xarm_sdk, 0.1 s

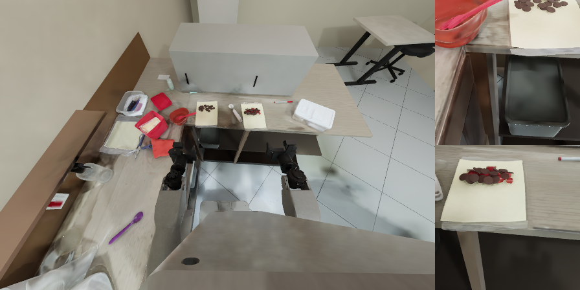R 450 -246 154, 94 1 -35, 2 -100 2, 89. L 440 245 130, 92 -2 -40, -1 -100 1, 89. Base. Camera 161 63 741, 43 1 -90, 1 -100 -1
right.set_servo_cartesian([449.6, -245.8, 154.0, 177.2, -69.8, 3.5])
right.set_gripper_position(841)
left.set_servo_cartesian([440.0, 245.2, 129.5, 178.8, -66.7, 0.3])
left.set_gripper_position(844)
base.move(0.0, 0.0, 0.0)

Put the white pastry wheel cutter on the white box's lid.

left.set_servo_cartesian([440.0, 245.3, 129.5, 178.8, -66.7, 0.3])
base.move(9.7, -3.0, 1.0)
